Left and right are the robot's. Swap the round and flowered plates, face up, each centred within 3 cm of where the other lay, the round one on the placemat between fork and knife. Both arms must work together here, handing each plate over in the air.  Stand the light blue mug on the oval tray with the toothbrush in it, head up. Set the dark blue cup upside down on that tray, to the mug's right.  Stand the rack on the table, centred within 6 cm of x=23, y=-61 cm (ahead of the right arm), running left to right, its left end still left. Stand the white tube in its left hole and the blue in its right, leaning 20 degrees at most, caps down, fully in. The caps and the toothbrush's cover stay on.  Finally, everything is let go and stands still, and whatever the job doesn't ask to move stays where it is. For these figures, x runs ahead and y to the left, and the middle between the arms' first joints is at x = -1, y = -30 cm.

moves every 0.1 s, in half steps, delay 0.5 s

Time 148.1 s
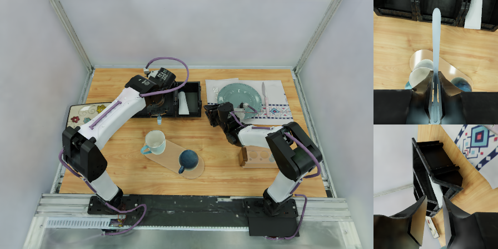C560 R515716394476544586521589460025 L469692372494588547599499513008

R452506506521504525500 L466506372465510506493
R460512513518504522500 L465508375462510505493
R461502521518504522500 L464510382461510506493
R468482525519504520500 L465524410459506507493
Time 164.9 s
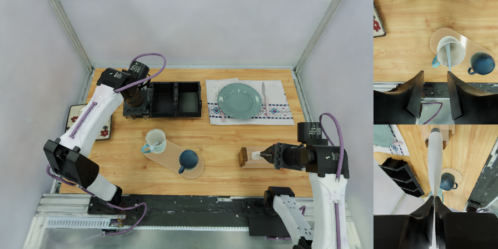C560 R563684326483590540486538408001 L453684365500594534600501500040

hold
hold
hold
hold
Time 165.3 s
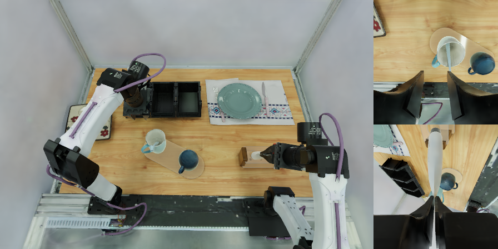C560 R563684326484590540486537408001 L453684365500594534600501500040

R500498504
R501498506498500501500
R500498509
R501498511496500500500
R499496512
R501494511498500501500
R499492512
R499492512500500500500
R499492512
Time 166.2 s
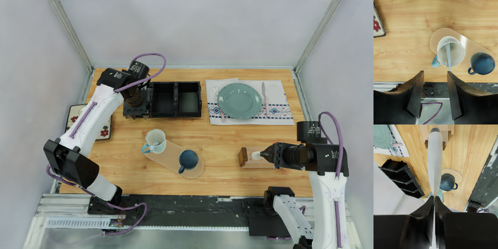C560 R563685327484591537486535408000 L453684365500594534600501500040

R500492513500500500500
R502492513
R502494513498500501500
R502494513
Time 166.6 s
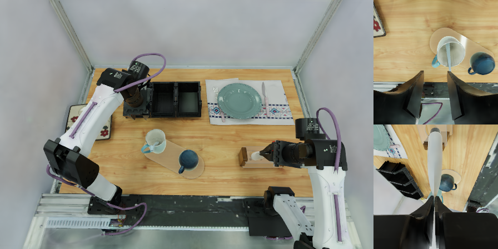C560 R563685328484592535486533407000 L453684365500594534600501500040

R500494513498500501500
R500494513
R499496512498500501500
R502496513
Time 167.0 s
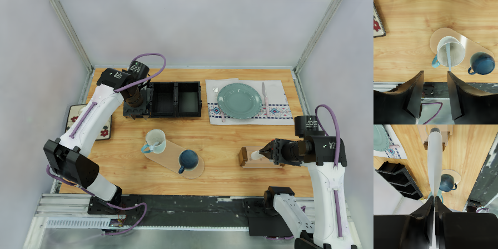C560 R563685329484593533486531406000 L453684365500594534600501500040

R502496513498500501500
R502498513496500502500
R500500513
R499500512496500500500
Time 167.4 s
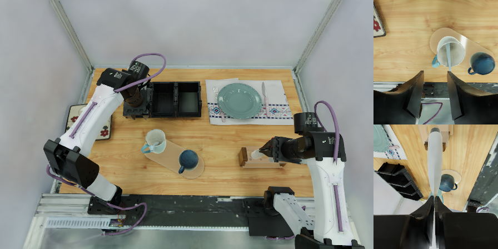C560 R563685330484594531486529405000 L453684365500594534600501500040

R500500500500500500500
R500500500
hold
hold
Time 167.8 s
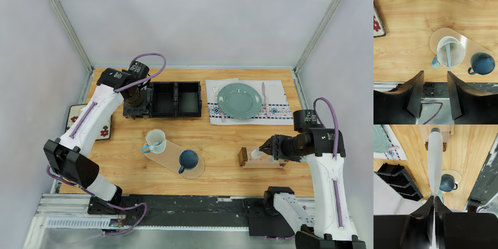C560 R563685332484594530486527405000 L453684365500594534600501500040

hold
hold
hold
hold
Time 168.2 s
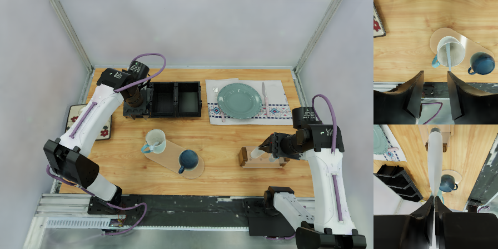C560 R563685333484595528486526404000 L453684365500594534600501500040

hold
hold
hold
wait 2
R500494496
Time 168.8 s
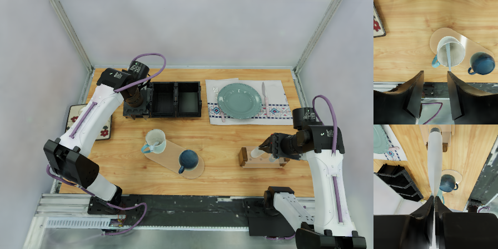C560 R563685333484594529486527405000 L453684365500594534600501500040

R499486494503500501500
R501488488507502501500
R500490482510502502500
R501492484510502502500
R501500484508502503500
R501506484506502504500
R499506489
R496500488509500505500
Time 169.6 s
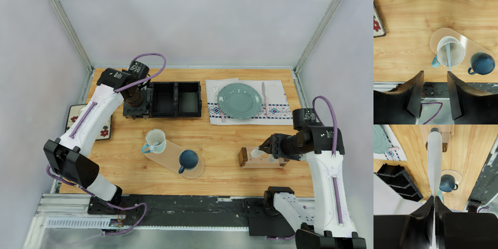C560 R563684332484593532486530405000 L453684365500594534600501500040

R495498489511498504500
R495500494509498505500
R495498498506496504500
R495496503504496503500
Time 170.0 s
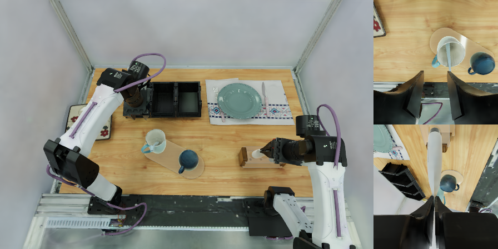C560 R564685329485592536483533407000 L453684365500594534600501500040

R494496505
R494496505
R494496505
R496496504
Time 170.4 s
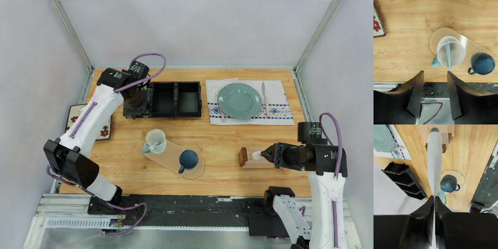C560 R564685327485590540482537409000 L453684365500594534600501500040

R496498504
R497498504
hold
hold
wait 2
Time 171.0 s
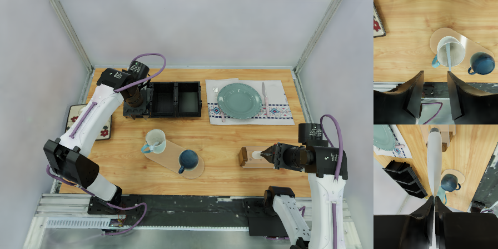C560 R563685327483590540482538409000 L453684365500594534600501500040

hold
R501500502
R502500504498500501500
R501500506496500500500
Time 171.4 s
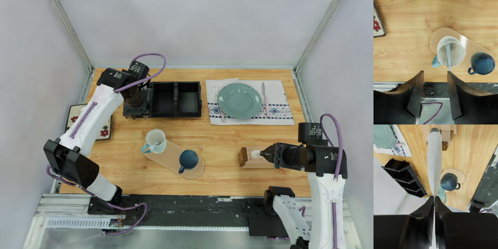C560 R563685327483590541483538409000 L453684365500594534600501500040

R501500506
R501500506496500500500
R501496506
R501496506497502499500
R501496506
R503496510496502500500
R502496508
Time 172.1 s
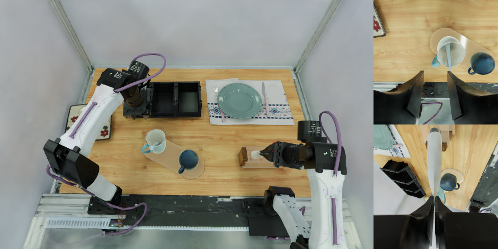C560 R563686328482591538483535408000 L453684365500594534600501500040

R502494508496502500500
R501494506
R504492507497502499500
R503492505497502499500
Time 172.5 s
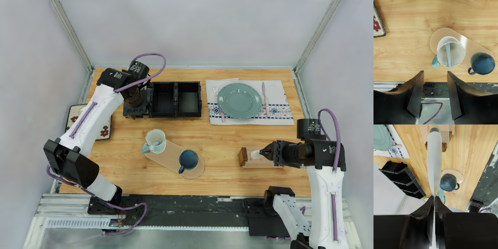C560 R563686329482592536483533407000 L453684365500594534600501500040

R501492506497502499500
R501492506496502500500
R502492508
R504492507497502499500
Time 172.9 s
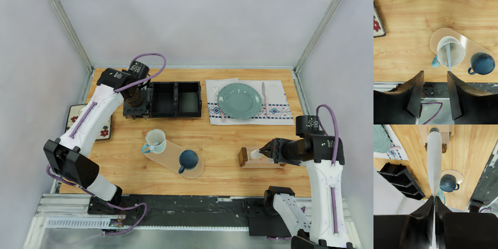C560 R563687331482593533483530406000 L453684365500594534600501500040

R503492505497502499500
R503492505497502499500
R501492506496502500500
R501492506
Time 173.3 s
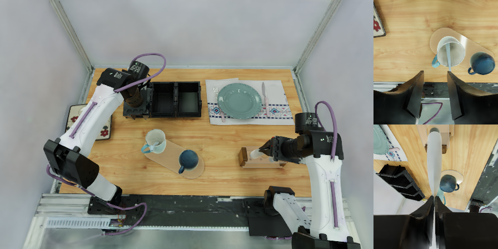C560 R563688332482594530483527405000 L453684365500594534600501500040

R501494506495502498500
R502494508495502498500
R502494508493502499500
R503496510493502499500
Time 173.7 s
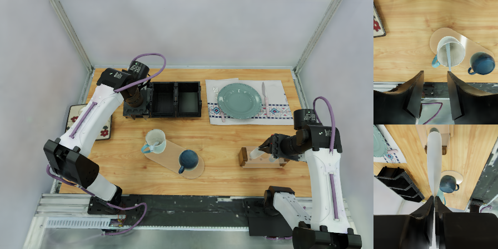C560 R564688334481594527483524404000 L453684365500594534600501500040

R504498507493502499500
R504498507493504499500
R504498507493504499500
R502498508493502499500
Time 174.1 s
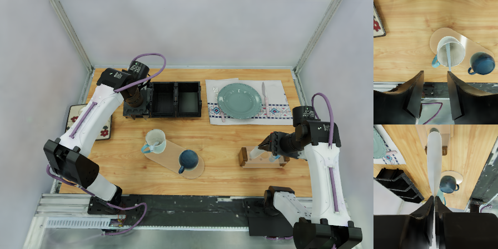C560 R564689335481595524483521404000 L453684365500594534600501500040

R502498508493502499500
R502498508493504499500
R504498507492504497500
R504498507490504498500
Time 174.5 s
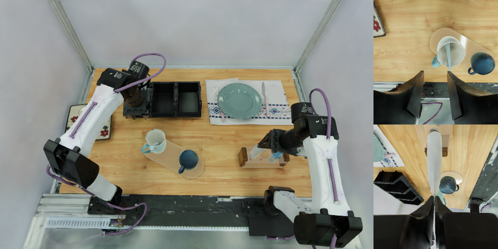C560 R564690337481596519483516403000 L453684365500594534600501500040

R504500507490504498500
R503502505490504498500
R502502504490504498500
R502500504490504498500
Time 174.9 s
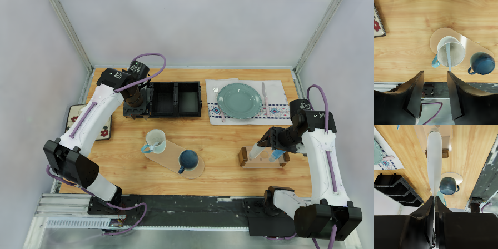C560 R564691339480597515483512402000 L453684365500594534600501500040

R503502505490504498500
R503504505488504499500
R502504504487504497500
R503504505487504497500
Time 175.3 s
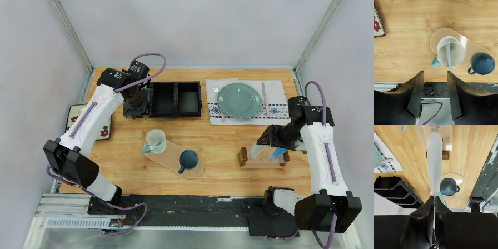C560 R564693341480597512483508402000 L453684365500594534600501500040

R503504505488504499500
R504506503487504497500
R504506503486504498500
R504506503486504498500
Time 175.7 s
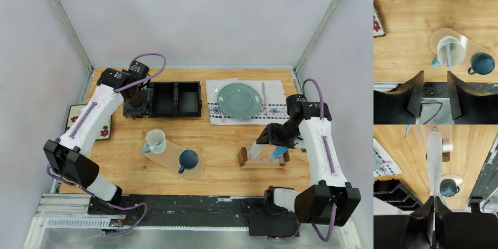C560 R564695343480598507483503401000 L453684365500594534600501500040

R503506505487504497500
R504506503490504498500
R500500500500500500500
R500500500
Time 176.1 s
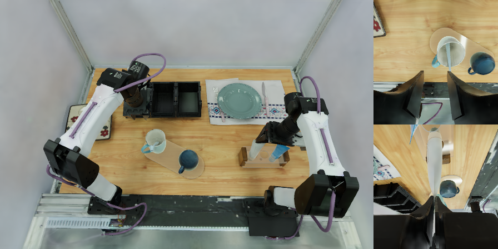C560 R565697344480598502483498401000 L453684365500594534600501500040

hold
hold
R499500498500500500525
R499500498500500500525
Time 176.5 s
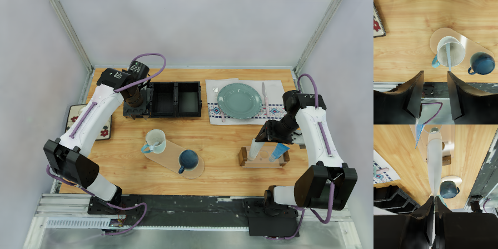C560 R565697346479598499483495402000 L453684365500594534600501500040

R500500496497500499521
R500500487493500499500
R500500487493500499500
R500500487493500499500
R500500487493500499500
R501500488
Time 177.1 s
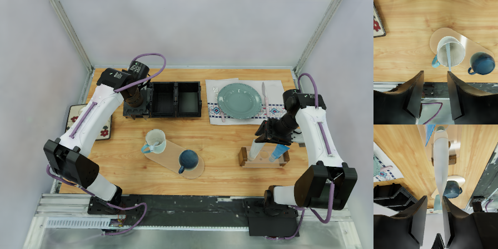C560 R565697348479598502483499401025 L453684365500594534600501500040

R501500493
R501478497504500498500
R501456502513500498500
R502438513523496493500
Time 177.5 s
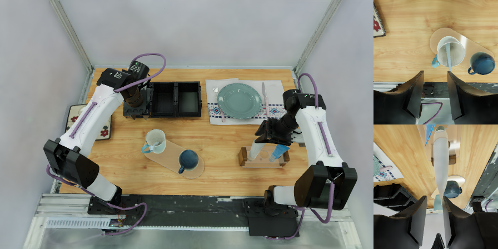C560 R565697347479598501483498401025 L453684365500594534600501500040

R503430519534492488500
R501442529537486480500
R504458536538482472500
R504468549540482467500
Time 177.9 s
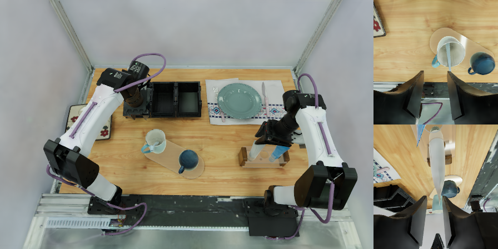C560 R564696346479598500483496401025 L453684365500594534600501500040

R508472561542484468500
R510472557539488474500
R509462563543490474500
R506456566547488473500
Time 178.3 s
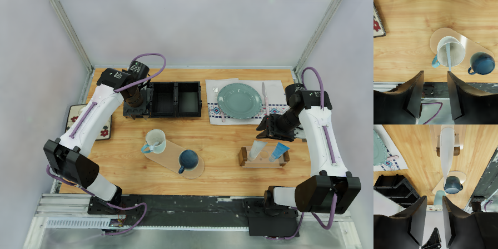C560 R563687349484598512489510401025 L453684365500594534600500500040

R501452564546488475500
R503452561543492479500
R509460549535496485500
R511466539529500490500
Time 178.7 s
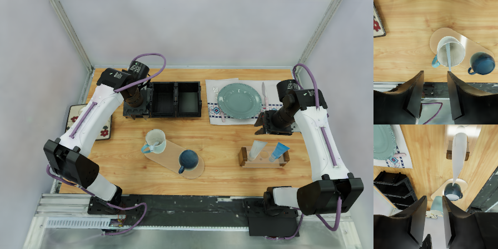C560 R563686353494598521499521402025 L453684365500594534600500500040

R509470531523500493500
R507472528521500494500
R506472526520500495500
R505472524521500497500
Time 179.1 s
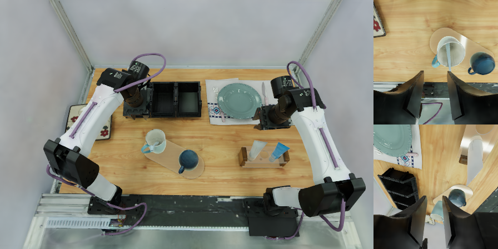C560 R561683358501595532508532406025 L453684365500594534600500500040

R503474521519500497500
R503482514513500498500
R502492508506500499500
R500500504
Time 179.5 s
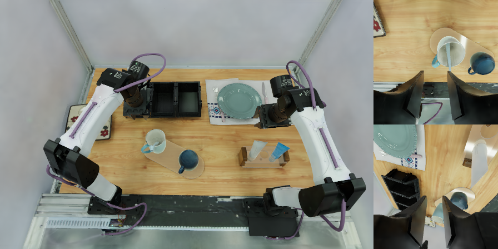C560 R562683359502594534508534406025 L453684365500594534600500500040

R498504501
R499506498
R499506498
R499506498
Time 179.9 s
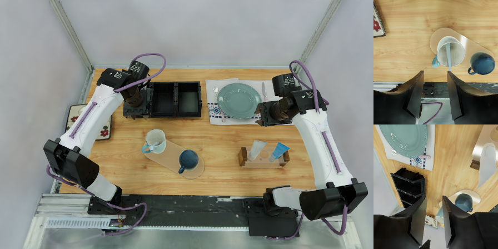C560 R563679362503591542509542409025 L453684365500594534600500500040

R499506498
R499506498
R499506498
R499506498
R499506498
R499504498
R499504498
R499504498
R499504498
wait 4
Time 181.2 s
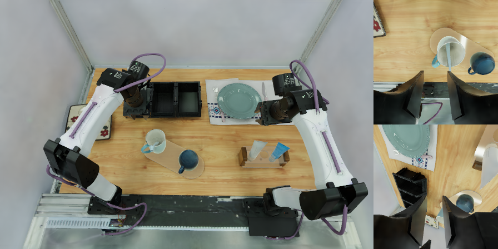C560 R563679362503591542509542410025 L453684365500594534600500500040

hold
hold
hold
hold
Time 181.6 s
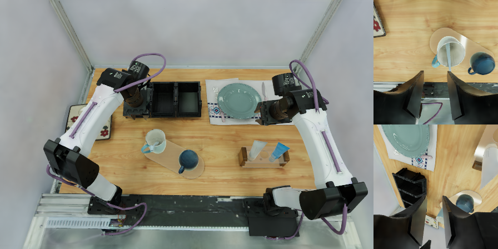C560 R563679362503591542509542410025 L453684365500594534600500500040

hold
hold
hold
hold
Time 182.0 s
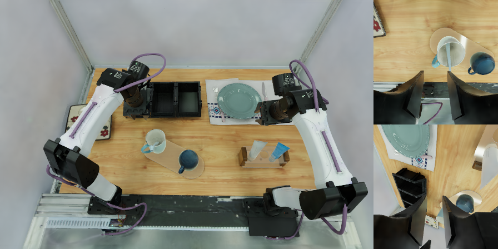C560 R563679362503591542509542409025 L453684365500594534600500500040

hold
hold
hold
hold
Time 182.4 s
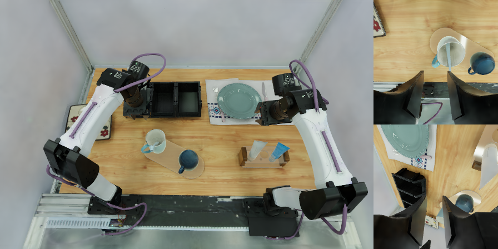C560 R563679362504591542509541409025 L453684365500594534600500500040

done
